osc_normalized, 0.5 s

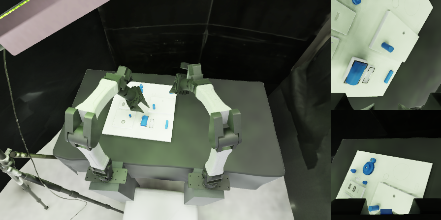R 420 -50 144, 50 60 -63, 30 -80 -52, 17. L 303 83 148, 14 -50 -85, 42 -75 51, 39. Camera -170 -43 932, 52 3 -86, 6 -100 1

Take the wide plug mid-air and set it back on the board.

[0.246, -0.003, -0.185, -0.487, 0.036, 0.071, 1.00, 0.028, 0.231, -0.071, 0.423, -0.344, -0.124, -0.03]
